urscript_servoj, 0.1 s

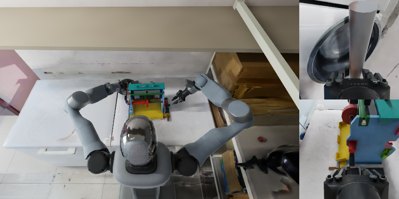R joints -111 -39 65 83 65 1 -66, 494 -213 155, -3 57 -82, 100 5 0, 31. L joints 134 59 -65 -69 112 13 -9, 749 139 64, 63 -52 -58, 76 27 59, 46. Camera -174 -43 1177, 56 1 -83, 1 -100 -1
servoj([-1.9427, -0.6873, 1.1432, 1.4527, 1.1296, 0.0171, -1.1501]) # right
rq_move(178) # right
servoj([2.3378, 1.0284, -1.1295, -1.2027, 1.9492, 0.2246, -0.1572]) # left
rq_move(142) # left

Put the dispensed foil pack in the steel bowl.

rq_move(175) # right
servoj([2.3346, 1.0262, -1.1291, -1.2055, 1.9505, 0.2245, -0.1533]) # left
rq_move(139) # left
